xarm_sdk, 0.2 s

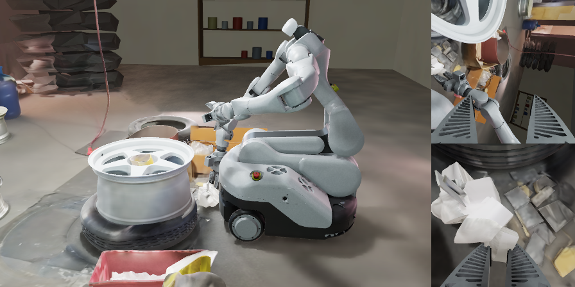R 415 -204 55, 17 16 -97, 73 -69 1, 34. L 388 0 557, 41 -84 -35, 33 -22 92, 118. Camera 109 1775 1073, 14 -93 -34, -99 -15 0
right.set_servo_cartesian([414.6, -204.3, 55.1, 179.1, -13.4, 46.8])
right.set_gripper_position(241)
left.set_servo_cartesian([388.4, 0.2, 557.0, 110.9, 11.0, 30.4])
left.set_gripper_position(836)

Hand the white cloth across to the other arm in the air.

right.set_servo_cartesian([410.1, -229.6, 89.5, 181.3, -13.5, 47.7])
right.set_gripper_position(197)
left.set_servo_cartesian([388.2, 0.0, 557.1, 110.9, 11.0, 30.5])
left.set_gripper_position(850)
